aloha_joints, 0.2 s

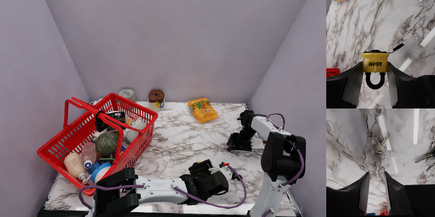R joints -11 119 90 -61 0 94, 392 -338 42, -1 0 -100, -97 24 1, 29. L joints -75 116 79 -6 -42 10, 241 -137 100, 78 -35 -51, -62 -54 -57, 44. Camera -79 30 826, 70 1 -72, 2 -100 1
[-1.310, 2.030, 1.386, -0.108, -0.735, 0.167, 0.42, -0.185, 2.069, 1.562, -1.066, 0.006, 1.635, 0.28]

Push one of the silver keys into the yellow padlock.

[-1.310, 2.030, 1.386, -0.108, -0.735, 0.167, 0.29, -0.208, 2.060, 1.509, -1.022, -0.010, 1.678, 0.29]
